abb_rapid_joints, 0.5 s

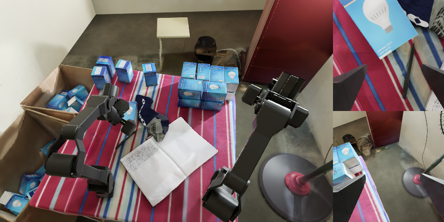R joints -35 56 70 -55 1 1, 225 -393 293, 62 -45 -64, -59 -81 -1, 86. L joints -5 80 51 -48 4 28, 270 193 71, 22 -9 -97, -55 -84 -4, 86. Camera -195 -42 857, 57 3 -82, 1 -100 -3
T_ROB_R: MoveAbsJ [-35.2,55.6,70.5,-54.7,0.7,0.9], vmax, fine, tool0;
T_ROB_R: g_MoveTo 86.0;
T_ROB_L: MoveAbsJ [-5.4,79.9,51.5,-48.1,4.3,27.6], vmax, fine, tool0;
T_ROB_L: g_MoveTo 86.0;

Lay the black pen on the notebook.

T_ROB_L: MoveAbsJ [-10.7,78.1,45.5,-49.0,4.6,30.9], vmax, fine, tool0;
T_ROB_L: g_MoveTo 85.8;
